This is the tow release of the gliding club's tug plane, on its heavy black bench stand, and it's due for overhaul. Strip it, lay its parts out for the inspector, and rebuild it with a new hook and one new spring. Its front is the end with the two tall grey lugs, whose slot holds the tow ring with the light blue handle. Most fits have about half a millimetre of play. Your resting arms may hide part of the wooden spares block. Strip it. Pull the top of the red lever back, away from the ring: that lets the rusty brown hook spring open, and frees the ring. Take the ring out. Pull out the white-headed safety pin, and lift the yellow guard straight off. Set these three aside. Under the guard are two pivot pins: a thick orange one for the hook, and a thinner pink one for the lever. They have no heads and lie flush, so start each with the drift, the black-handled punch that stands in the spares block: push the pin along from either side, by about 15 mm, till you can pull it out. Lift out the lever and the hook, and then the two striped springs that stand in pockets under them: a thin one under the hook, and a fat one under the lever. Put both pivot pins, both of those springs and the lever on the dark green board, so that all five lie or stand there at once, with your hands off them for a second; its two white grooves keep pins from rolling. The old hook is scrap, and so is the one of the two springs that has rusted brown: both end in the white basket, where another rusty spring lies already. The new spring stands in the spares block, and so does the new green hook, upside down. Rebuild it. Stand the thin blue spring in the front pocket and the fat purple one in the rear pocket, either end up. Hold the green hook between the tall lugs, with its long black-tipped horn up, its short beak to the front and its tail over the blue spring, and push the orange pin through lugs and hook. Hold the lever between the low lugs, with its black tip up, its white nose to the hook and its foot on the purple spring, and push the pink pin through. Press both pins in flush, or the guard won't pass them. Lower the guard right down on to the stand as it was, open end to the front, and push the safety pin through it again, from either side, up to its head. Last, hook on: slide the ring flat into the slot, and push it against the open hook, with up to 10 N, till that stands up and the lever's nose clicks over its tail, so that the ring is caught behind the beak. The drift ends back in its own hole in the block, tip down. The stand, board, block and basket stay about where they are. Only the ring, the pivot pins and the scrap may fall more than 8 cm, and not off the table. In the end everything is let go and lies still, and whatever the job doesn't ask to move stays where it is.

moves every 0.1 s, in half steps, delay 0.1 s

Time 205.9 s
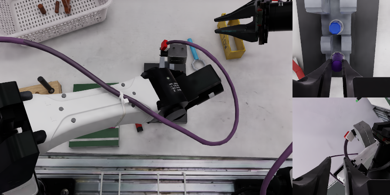C569 R535615334409536521515576436018 L512665309501579562600498502016

L502504500500500500504
L502504500
L502504500
L502502500500500500490
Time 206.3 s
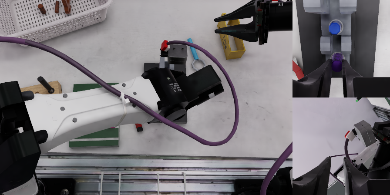C569 R535615334409536521515576436018 L512665309501579561600498502016

L500502500
L500500500500500498504
hold
hold
